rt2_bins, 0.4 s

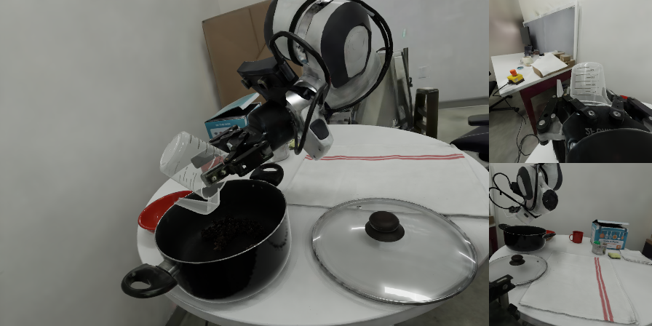R 538 327 209, 25 94 -23, 97 -26 0, 78. Camera 188 457 362, 79 -48 -39, -58 -78 -22

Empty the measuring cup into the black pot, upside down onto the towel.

0 128 128 128 128 128 128 146
